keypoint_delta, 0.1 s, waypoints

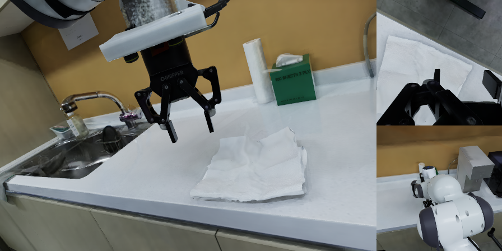R -46 149 388, -2 99 -11, -100 -1 9, 61. Camera 299, -12 32 94, 94 34 0

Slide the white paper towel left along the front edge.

R555525521510500516501502498
